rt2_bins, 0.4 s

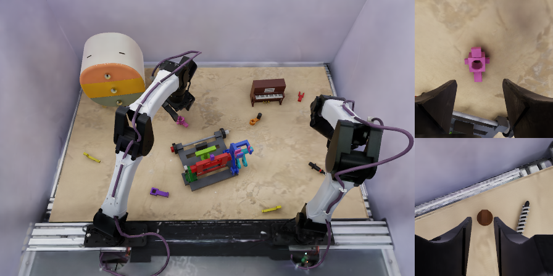R 262 -485 102, -30 -81 -49, -93 35 -1, 30. L 455 111 67, 19 19 -96, 73 -68 1, 62. Camera -162 13 966, 49 -1 -87, -1 -100 0

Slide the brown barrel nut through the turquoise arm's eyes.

0 128 128 128 128 128 128 173 127 127 128 127 128 127 78
